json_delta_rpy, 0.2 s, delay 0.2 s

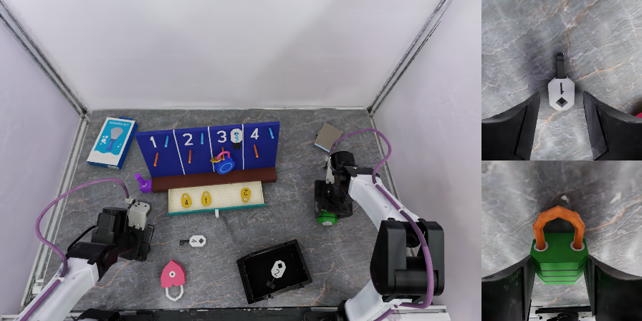R 310 -314 23, 9 -1 -100, -10 -99 0, 58. L 218 270 22, 40 -12 -91, -28 -96 0, 54. Camera 56 -23 877, 47 -2 -88, -2 -100 1

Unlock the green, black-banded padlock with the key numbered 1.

{"right": {"grip": 0.19}, "left": {"position": {"x": 0.1, "y": -0.1, "z": 0.5}}}
